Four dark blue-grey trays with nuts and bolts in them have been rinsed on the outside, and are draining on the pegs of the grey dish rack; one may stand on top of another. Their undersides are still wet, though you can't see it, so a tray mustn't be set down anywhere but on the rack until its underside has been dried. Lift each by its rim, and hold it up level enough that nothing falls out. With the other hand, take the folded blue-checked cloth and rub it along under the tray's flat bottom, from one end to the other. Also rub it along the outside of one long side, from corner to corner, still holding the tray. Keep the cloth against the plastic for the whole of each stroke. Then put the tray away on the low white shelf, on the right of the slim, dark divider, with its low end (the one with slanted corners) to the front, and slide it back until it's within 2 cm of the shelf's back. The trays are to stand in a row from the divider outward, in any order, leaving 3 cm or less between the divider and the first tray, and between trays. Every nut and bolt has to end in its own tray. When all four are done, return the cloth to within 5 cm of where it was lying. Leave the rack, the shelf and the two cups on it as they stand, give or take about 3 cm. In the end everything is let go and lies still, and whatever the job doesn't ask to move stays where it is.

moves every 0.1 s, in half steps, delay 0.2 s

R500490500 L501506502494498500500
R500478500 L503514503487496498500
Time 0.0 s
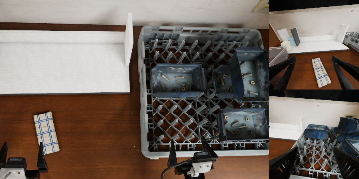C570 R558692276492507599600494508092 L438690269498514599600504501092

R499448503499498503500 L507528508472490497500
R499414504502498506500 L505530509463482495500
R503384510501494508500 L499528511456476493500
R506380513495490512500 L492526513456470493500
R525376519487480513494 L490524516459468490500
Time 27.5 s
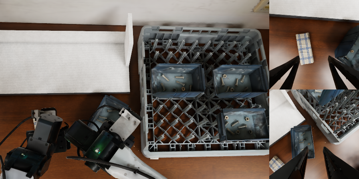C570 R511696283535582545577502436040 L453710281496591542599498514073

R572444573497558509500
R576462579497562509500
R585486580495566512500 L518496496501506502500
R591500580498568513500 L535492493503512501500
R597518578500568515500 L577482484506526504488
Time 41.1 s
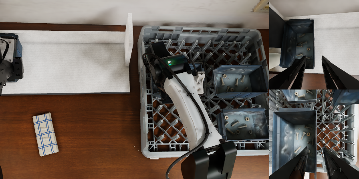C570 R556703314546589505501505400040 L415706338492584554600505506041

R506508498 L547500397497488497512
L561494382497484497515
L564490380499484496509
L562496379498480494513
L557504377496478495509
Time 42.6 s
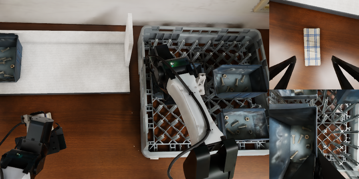C570 R557705314545589505502504400003 L445717279490592537596499529091

L494496487
L496498487
L498498492
L498500494
hold
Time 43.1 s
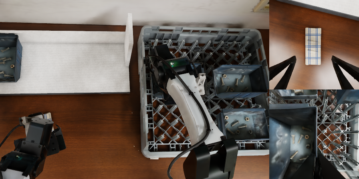C570 R557705314545589505502504400003 L445717278489592538595499531091

hold
hold
hold
hold
R500490500 L497512509
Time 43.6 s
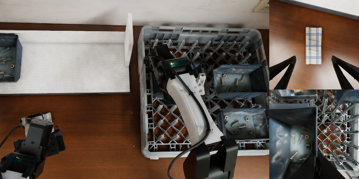C570 R557705314545589505502505400003 L444717277488592538595499531091

R502482499 L495524516
R500458500500498500498 L488548529
R496436501500496500498 L483570533496504499500
R483422514507482502498 L484576522494504500500
R474422525511470503498 L490572509492506501500
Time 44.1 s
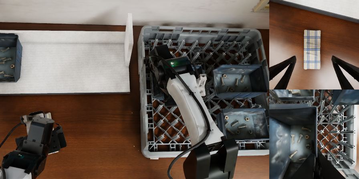C570 R557701311545589501502500400003 L443724283488591541595498531091

R458434520509450501498 L496554501494506500500
R442436516509436501498 L497542499495504497500
R435436513509426501498 L497526499
R437438506509422501498 L498518501
R440446503506420500498 L498512501
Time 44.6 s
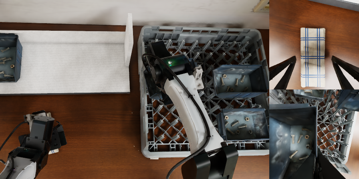C570 R548696313541590514531501405003 L443731283488591539595500530091

R441450500506420498498 L499510503
R439450501504420499498 L499510503
R435450502506418498498 L499510503
R434448502506418500498 L498508501497502499460
R433448501506418500498 L501504502499502498460
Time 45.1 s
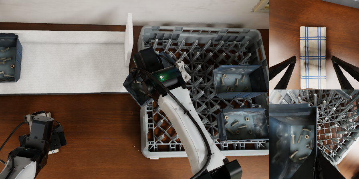C570 R538694313530591529567502426003 L442732283489592538596499530091

R432448499507418502498 L501502502500500500476
R430448499507416502498 L501500502500500500485
R428448498507416502498 L500500500500500500485
R426448499509416503498 L501500502500500500485
R424444499510416505498 L501488502
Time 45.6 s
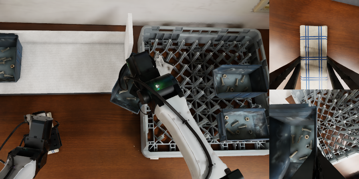C570 R527692313513592537593501464003 L442733283489592538596499529061

R423442497510416505498 L501476502
R422438498511414507498 L508452504509510501490
R415432504514414510498 L514426512520522502490
R414432507514414510498 L526416523535542504490
R413442505511414509498 L535424518542556505490
